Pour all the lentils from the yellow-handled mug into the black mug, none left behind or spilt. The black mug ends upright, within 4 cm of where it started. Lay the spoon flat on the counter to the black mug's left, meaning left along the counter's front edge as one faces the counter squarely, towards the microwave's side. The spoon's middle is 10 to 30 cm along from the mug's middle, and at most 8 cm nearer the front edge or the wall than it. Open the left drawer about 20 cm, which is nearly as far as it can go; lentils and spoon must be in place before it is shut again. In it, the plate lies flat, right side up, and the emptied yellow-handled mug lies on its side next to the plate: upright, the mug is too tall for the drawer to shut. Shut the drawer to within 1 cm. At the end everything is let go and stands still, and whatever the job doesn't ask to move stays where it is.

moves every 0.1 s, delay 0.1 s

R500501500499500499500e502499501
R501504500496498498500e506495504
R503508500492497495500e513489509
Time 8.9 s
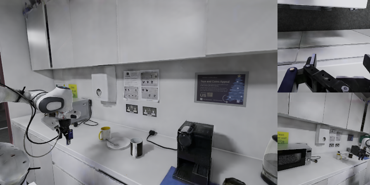C508 R384602446486599509417484554088e332523337

R505512500487494491500e522482516
R507515504483492487500e530475524
R509515510480490483500e537469534
R510516517478487479500e541465545
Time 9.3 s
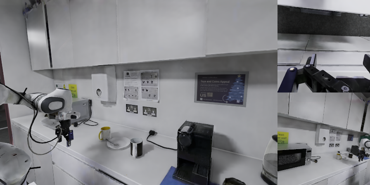C508 R385608444500600492411504546088e339517343

R510516526478484475500e543463557
R508517536479481472500e541464569
R503518547481478470500e537467579
R495519558484474468500e531472587
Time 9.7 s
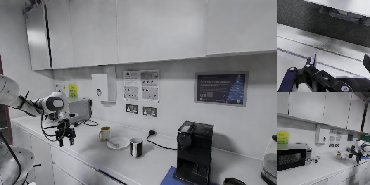C508 R387612450527593476409533526088e348510355

R485522568488471468500e523479594
R471525576492468469500e513487597
R456530580496465471500e503495598
R441535581500463474500e492503596
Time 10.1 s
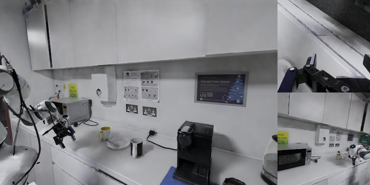C508 R378620471567573487426566487088e352505381

R427540578503462478500e483510591
R416544571505462482500e475516584
R408547561506463486500e470521576
R405548549506465490500e466525567
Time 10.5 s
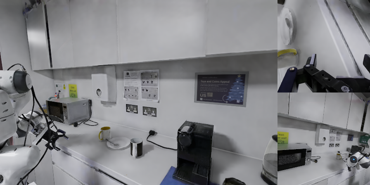C508 R356630488578560517448578466088e347508400

R406548538506468494500e464527556
R413544527506472496500e466526546
R425539519505476498500e470524536
R441531513504482500500e476520527
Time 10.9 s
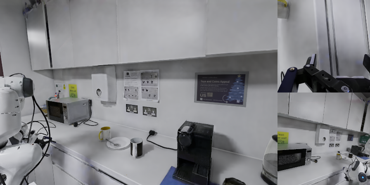C508 R329644495571554545466583455088e338514414

R460520510503488501500e484514518
R478510509503494501500e491508510
R489503509503497501500
R495499508
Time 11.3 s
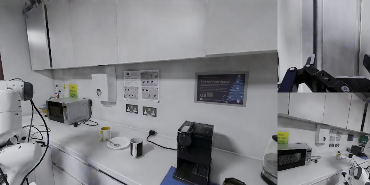C508 R320649496566553553471583453088e334518419

R497498506
R498499505
R498499505
R498499504
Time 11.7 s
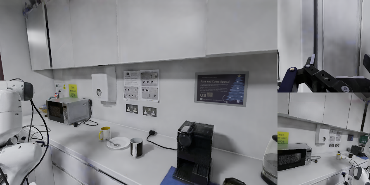C508 R319649497566553554471584454088e334518420

R499500503
hold
hold
hold
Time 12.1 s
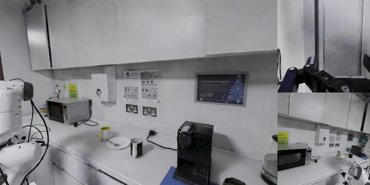C508 R319649498566552554470584455088e333518420

hold
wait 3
R505503507499500500473
R510506515499500500473
R514510521499500500460
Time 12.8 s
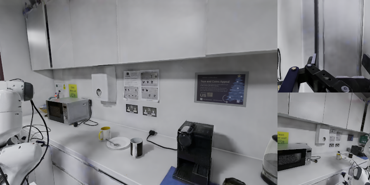C508 R320649499566552554470584455074e333518421

R517513525499500500466
R518516526499501500472
R518518526499501500481
R516518524499501501490
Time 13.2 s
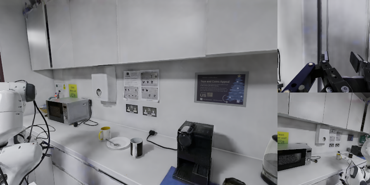C508 R326653508566552555471584455037e334521425

R513517521
R511514517
R509512515
R508510513
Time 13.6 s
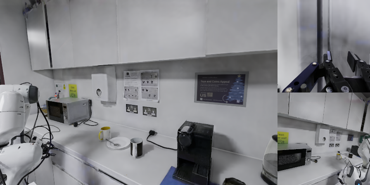C508 R329657512566552554471584455036e334524429

R508509513
R506507509
R504505506
R502503503
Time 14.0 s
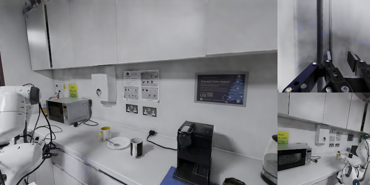C508 R330659515566552554471584455036e334525431

R501502501
R501501501499500501464
R501501500499500501464
R501501500499500500468
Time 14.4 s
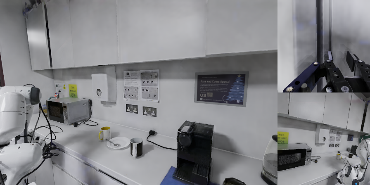C508 R330658516566552554471584455026e334526432

R501504498499500500475
R501504498499500500475
R501504498499500500475
R501504498
R501504498
R501504498
R501504498
R493504486
R484504473
R483504471
R476504460
R470504451
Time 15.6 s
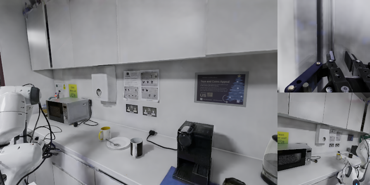C508 R328658512566552554471585455026e333525430

R468504448
R465504444
R464504442
R467504446
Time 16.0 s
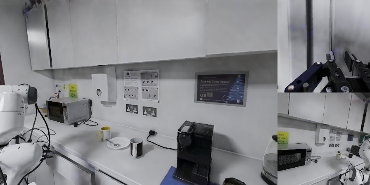C508 R320658501567551554471585455026e331524427

R467504447
R467504447
R469503451
R471503453
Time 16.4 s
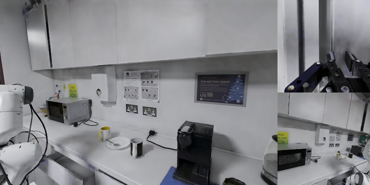C508 R314658490567551554471585455026e328523424

R473503457
R477503462
R480503467
R483503471
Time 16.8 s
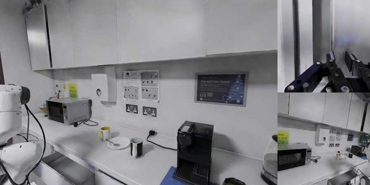C508 R308658481566551554471585455026e325523422

R486503476
R487503478
R488503479
R488503479
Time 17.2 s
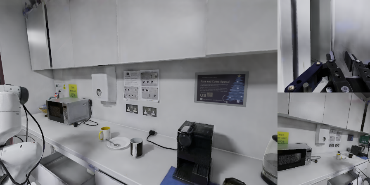C508 R306658478566552554471585455026e324523421

R487503479
R487503478
R488503480
R490503482
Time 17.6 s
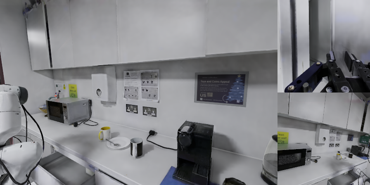C508 R304658476566552554471584455026e323523420

R491503485
R493503487
R493503487
R493503487
R493503487
R493503487
R493503487
R493503487499500501514
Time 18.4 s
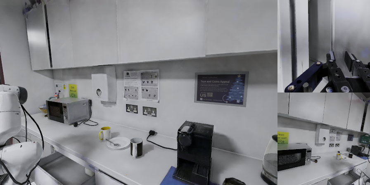C508 R304658475566552554471584455026e323523420

R493503487499500501511
R493503487499500501511
R496502489
R499501492
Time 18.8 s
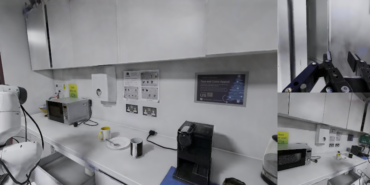C508 R302659474565553555470584455037e323523420

R500501493
R500501493
R500501493
R500501494
R501501494
R501501494
R496491490
R491482486
R492469489502505500500
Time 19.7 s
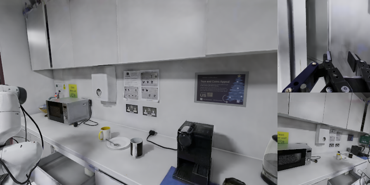C508 R301658472565553554469584455037e323522419

R496456495506509500500
R507445506511514500500
R516439515514518501500
R523438520516521502500
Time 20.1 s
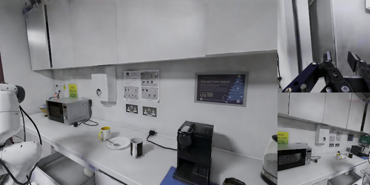C508 R300646472571550550462586467037e325519415

R526438521517522503500
R529440523517523503500
R532443523517523503500
R537448524516523503500
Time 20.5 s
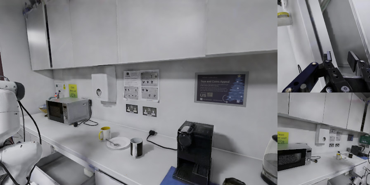C508 R305633478578546543454588489037e328516412

R542452524516524503500
R546459524515523503500
R547465524514521502500
R543471520511518502500
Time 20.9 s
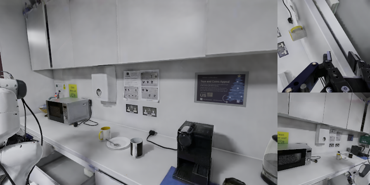C508 R315622486584544533450586513037e332514411

R544476518510517501500
R545478518510516501500
R548479519510516501500
R538482514507512501500
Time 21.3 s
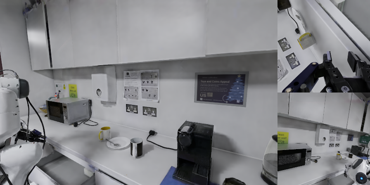C508 R326618492587543524451582529037e335514412

R539482515508512501500
R540482517509512501500
R545482520510513501500
R538484517507510501500
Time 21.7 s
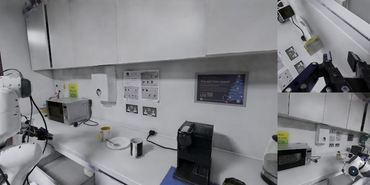C508 R336616497589543517454578542037e337513413

R540485519507510501500
R541485522509510501500
R545485525510512502500
R538487521508509501500
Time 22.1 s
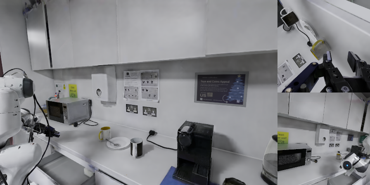C508 R346613502590543510458574553037e340513415

R539487522508509501500
R540488523509510501500
R545488526510511502500
R537491523507509501500
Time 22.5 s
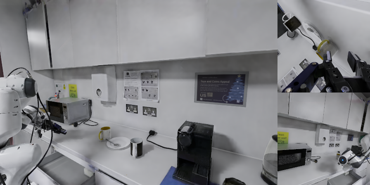C508 R356611507589545504463567564037e342514416

R539491524507509501500
R540492525508510501500
R545491527509512501500
R538493523507510501500
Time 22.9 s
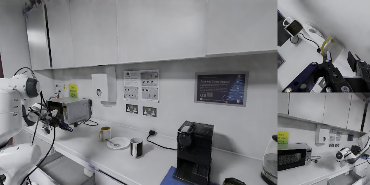C508 R366608513588547498469561573037e345514419

R539493524507510501500
R540493524508511501500
R544492526509512501500
R537493521507510501500
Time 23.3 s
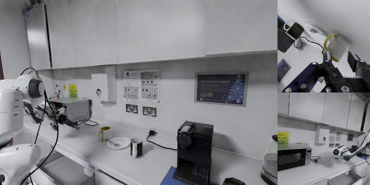C508 R378606520587549493477553581037e347516423

R539494522507511502500
R540494522508512502500
R544493524509514503500
R535495519507511503500
